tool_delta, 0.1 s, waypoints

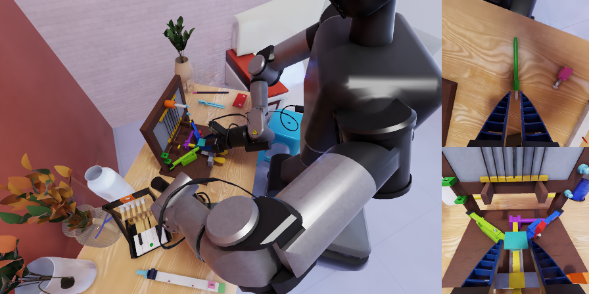R -84 704 501, -84 50 21, 25 0 97, 50. L -64 735 169, 23 97 3, 11 1 -99, 17. Camera 796, -1 83 56, 100 1 0

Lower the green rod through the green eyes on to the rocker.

R503500501501500500499 L500500500501499501501
